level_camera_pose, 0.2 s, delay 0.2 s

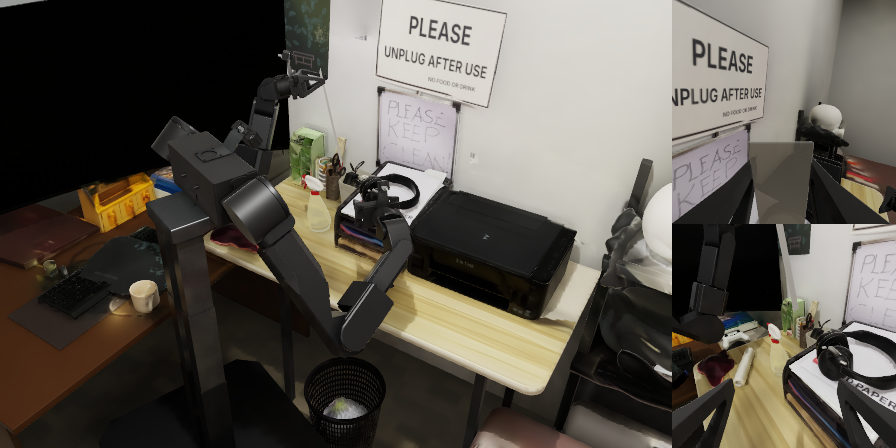R 93 938 1485, -34 6 94, 94 5 33, 81. L -42 705 1799, 97 -22 -10, -12 -9 -99, 39. Camera 1255, 0 56 83, 100 0 0
R523734621466506594594505533081 L490676700597478490488491401039

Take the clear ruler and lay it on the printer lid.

R516732627446503584584502554080 L488686675582466454450495414000
